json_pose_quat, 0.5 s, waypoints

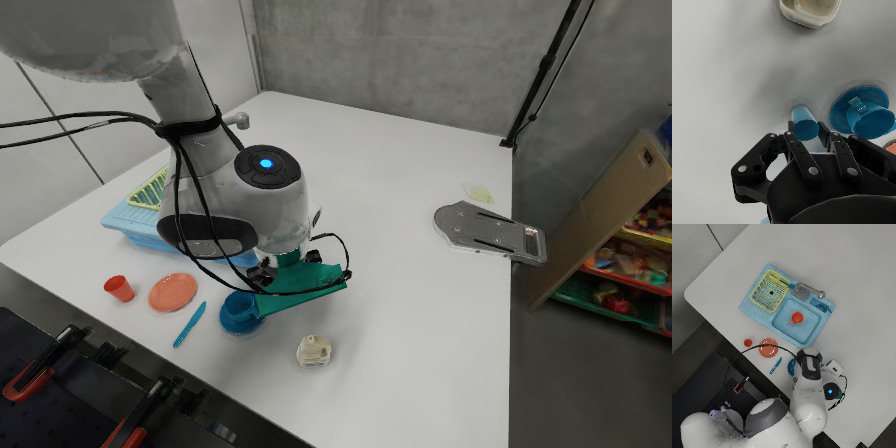R 468 -139 57, 15 14 -98, -70 71 0, 41. Camera 203 -357 563, 65 27 -71, 40 -92 1
{"arm": {"position": [0.468, -0.139, 0.057], "rotation": [0.098, -0.376, 0.921, 0.038], "gripper": 0.041}}

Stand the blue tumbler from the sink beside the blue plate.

{"arm": {"position": [0.465, -0.138, 0.058], "gripper": 0.059}}
